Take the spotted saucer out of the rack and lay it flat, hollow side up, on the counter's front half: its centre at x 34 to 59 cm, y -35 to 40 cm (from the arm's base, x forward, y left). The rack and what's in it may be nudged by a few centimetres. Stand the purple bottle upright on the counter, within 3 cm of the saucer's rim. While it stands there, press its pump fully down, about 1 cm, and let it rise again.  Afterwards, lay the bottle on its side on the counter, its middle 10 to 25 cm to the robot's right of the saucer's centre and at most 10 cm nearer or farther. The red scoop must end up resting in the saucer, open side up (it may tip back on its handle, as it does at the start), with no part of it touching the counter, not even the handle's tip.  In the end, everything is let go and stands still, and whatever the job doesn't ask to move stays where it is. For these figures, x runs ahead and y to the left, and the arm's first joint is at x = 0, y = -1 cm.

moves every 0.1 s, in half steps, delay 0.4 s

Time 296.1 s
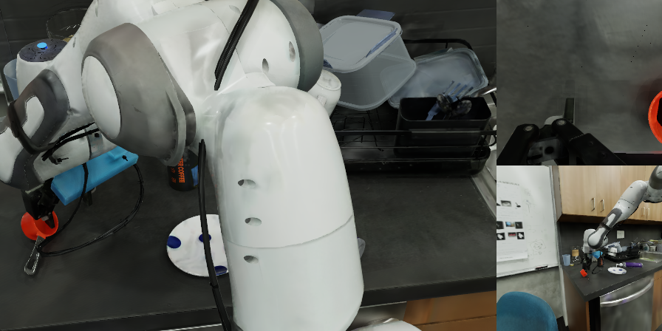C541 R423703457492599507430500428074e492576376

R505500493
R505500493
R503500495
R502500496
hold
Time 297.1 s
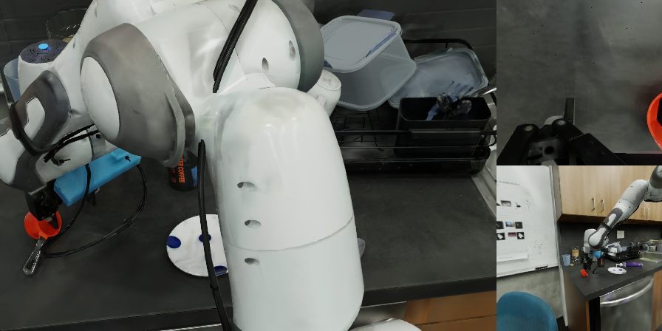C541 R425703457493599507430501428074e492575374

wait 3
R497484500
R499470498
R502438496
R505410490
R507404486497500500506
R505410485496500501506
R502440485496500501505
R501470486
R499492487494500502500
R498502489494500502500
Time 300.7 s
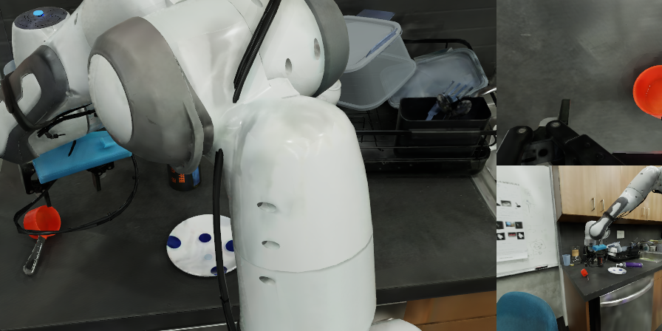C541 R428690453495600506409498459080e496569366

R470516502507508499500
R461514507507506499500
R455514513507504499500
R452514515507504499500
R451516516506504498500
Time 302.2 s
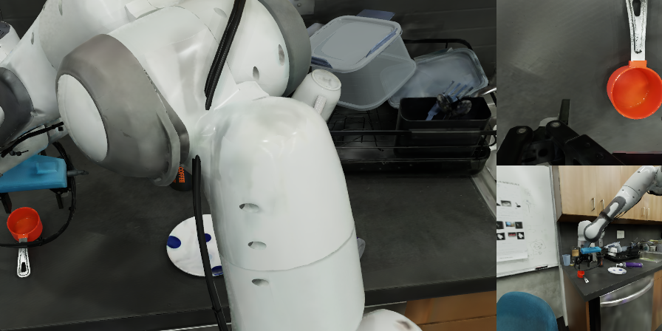C541 R412690448497600509401498485080e489571366

R503506503
R503506503
R503506503
R501506502
R500506500
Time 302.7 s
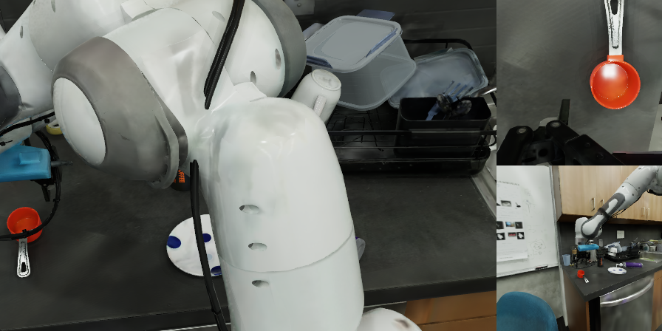C541 R409686447497600509401499485080e488571366

R500506500
R501506502
R503506503
R503504503
hold
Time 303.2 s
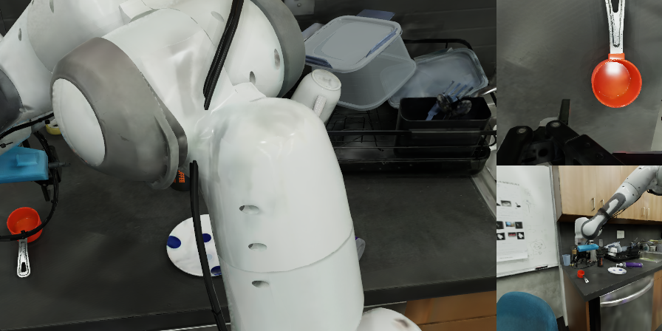C541 R409686448499599510401500487080e488571365

hold
hold
hold
R496506501498498501500
R493512501498496501500
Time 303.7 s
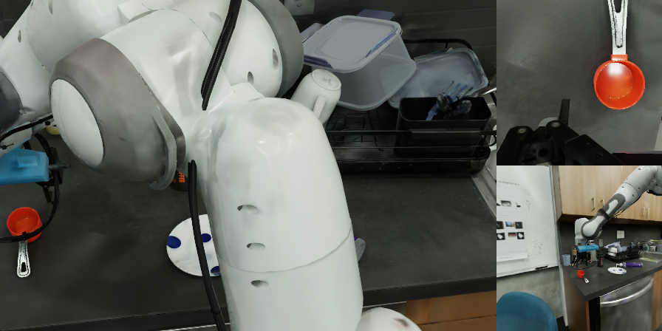C541 R409687448500599510401501487080e488572366

R486530502498492501500
R480546501500490503500
R480566507501490502500
R482580510501492502500
R488572513501494502496
R491558514
R491536514500496503494
R491520514
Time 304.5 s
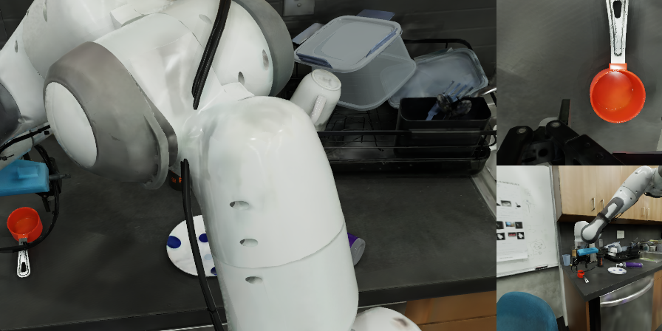C541 R408693447500600510401501485080e486574368

R489506512
R489500512
R491498511
R492500509
R492500509
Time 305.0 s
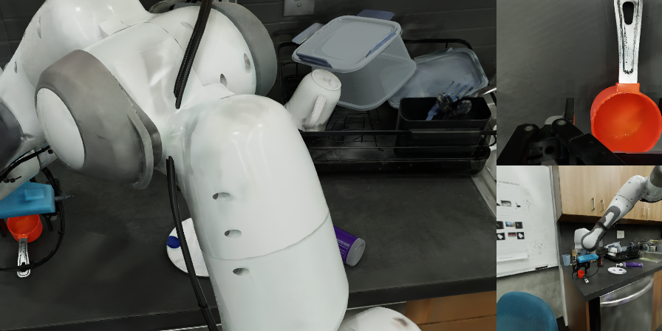C541 R408703447500600509401501484073e482578372

R494500508
R494500508
R497502505
R498502504
hold
hold
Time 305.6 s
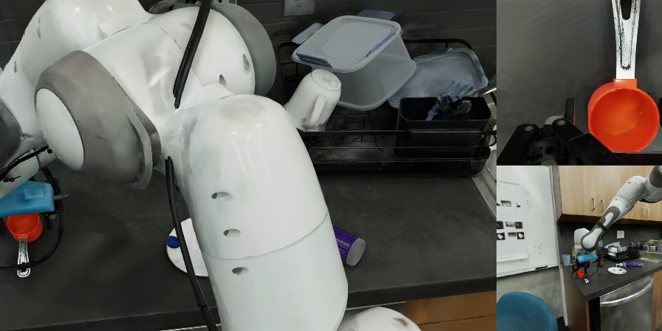C541 R407703448499600510401501483073e482578372

hold
hold
R497498497
R499498496
R499500496
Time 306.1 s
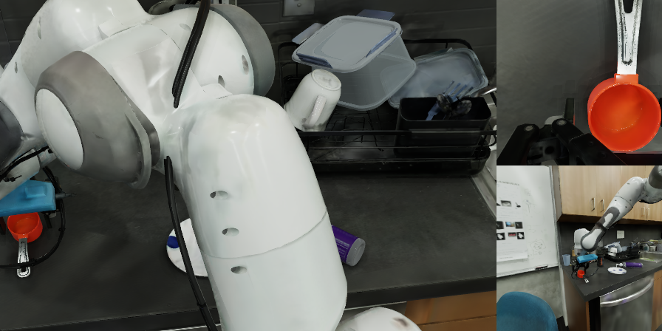C541 R407703449499599510402501482073e482578372

R499500496
hold
R500500497500500500460
R500498497500500500460
R500498497500500500460
R502498499500500500460
R503484497500500500460
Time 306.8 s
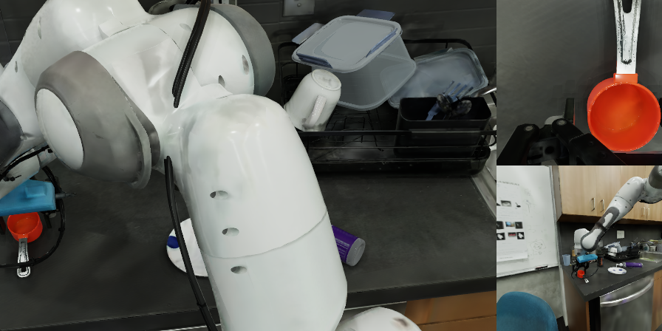C541 R407703449499600510402500482072e482578372

R502468496500500500460
R513438494500502500460
R525412489
R572418488499506498490
R612432485497508497490
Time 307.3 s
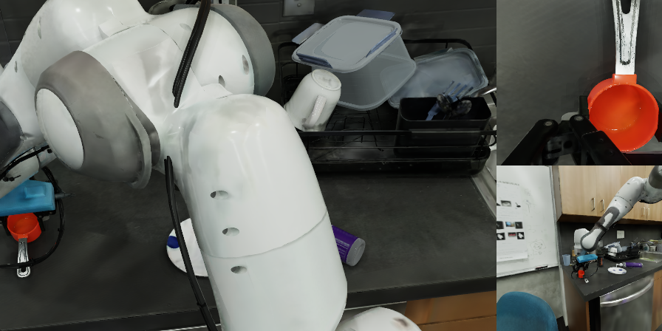C541 R406703449498600510402500482052e483578372

R654460482496510495490
R679482480496512495490
R686490479495512497490
R683492478496514498490
R679492480497514500490
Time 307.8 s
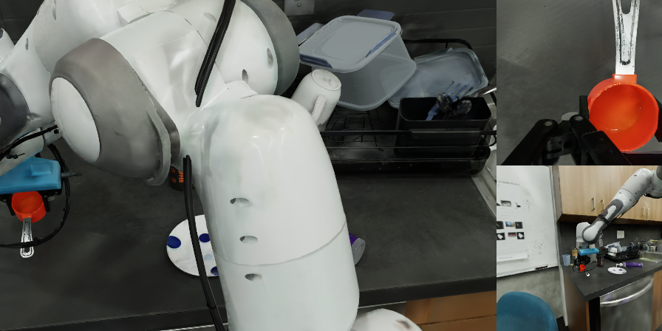C541 R413692451497599510401499485052e488573368

R674490481500514500490
R671490481500512500490
R670488479500512500490
R663490480500512503490
R657492482500512503490
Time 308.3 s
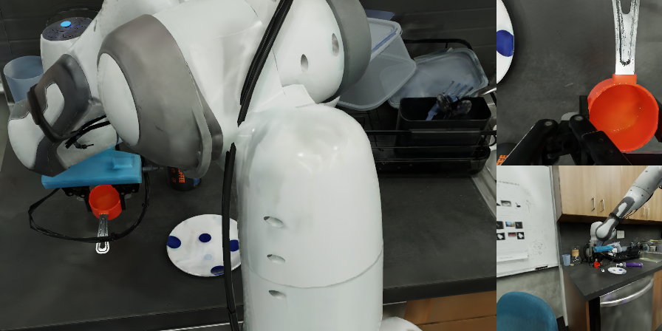C541 R445692451500600506400501494052e500566362

R622508484501510502490
R588522485501506502490
R544534483
R517542486
R503536492
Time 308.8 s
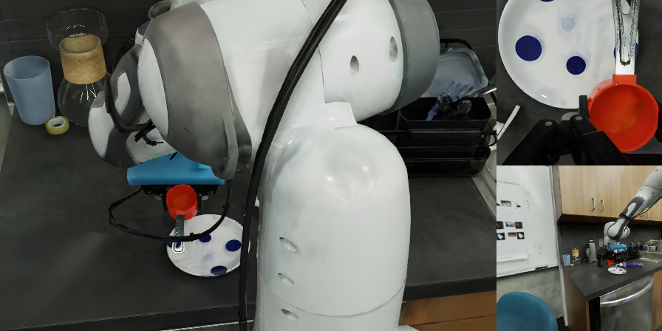C541 R476692451501600504400501502052e509562356

R502528496
R502522499
R500516500
R502512499
R502508499
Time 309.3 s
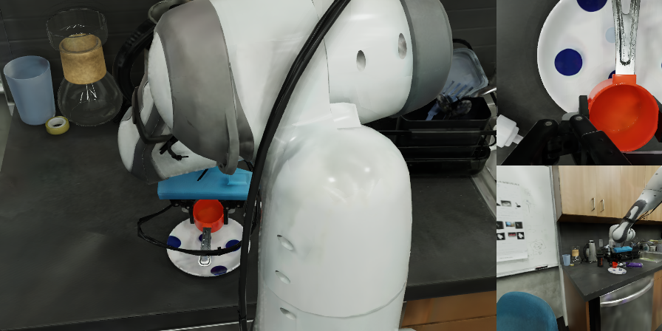C541 R484698449501600505400500504052e510562356

R502506499
hold
hold
hold
hold
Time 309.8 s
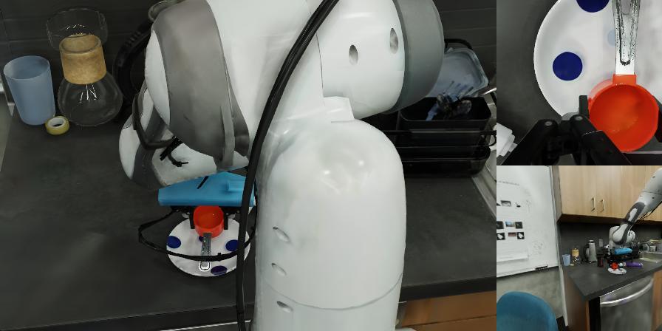C541 R484701449501600504400500504052e509563358

R502500499500502500527
R502500499500502500527
R502498499500500500527
R502498499500500500520
R499498498500500500511
hold
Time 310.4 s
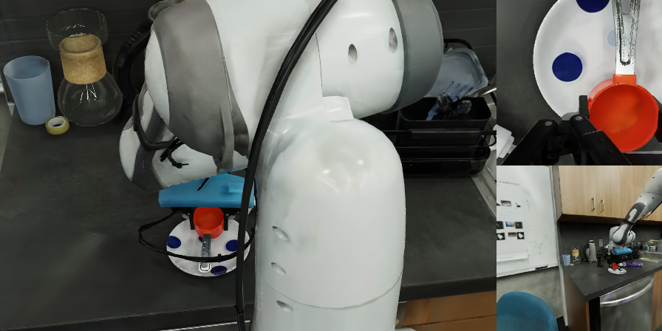C541 R484701449500600505400500504056e509563358

hold
hold
hold
hold
hold
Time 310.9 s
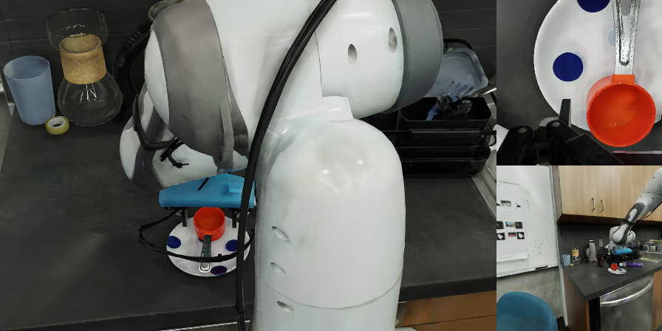C541 R484701449500600505400500504080e510563358

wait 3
R502482499
R502466499
R500422494
R501384486
R502344469
R500318455
R502338453
R502370456
R503424470
